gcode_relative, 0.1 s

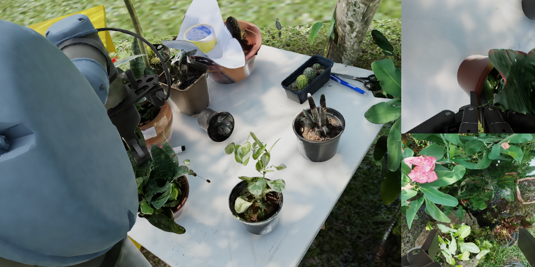R 374 -376 420, 46 -3 -89, -2 -100 3, 88. L 382 399 129, -12 -15 -98, -62 -76 19, 5. Camera 0 0 713, 59 39 -71, 32 -92 -24

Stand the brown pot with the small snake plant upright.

T2 G91 G1 X0.1 Y-0.4 Z-1.5 A-0.8 B0.8 C-0.1 S0.2
